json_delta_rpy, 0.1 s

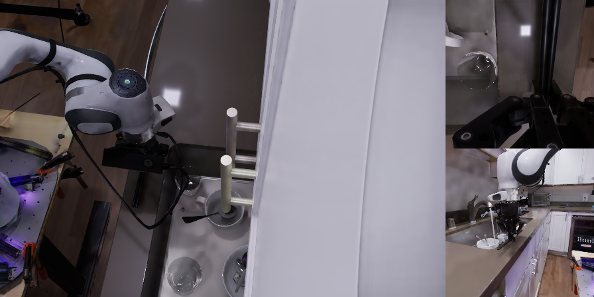R 429 110 28, -4 1 -100, -100 1 4, 13. Camera 697 -439 1135, -6 48 -87, 99 12 0

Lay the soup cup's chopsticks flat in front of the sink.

{"arm": {"position": {"x": 0.0, "y": 0.0, "z": -1.5}, "grip": 0.00}}
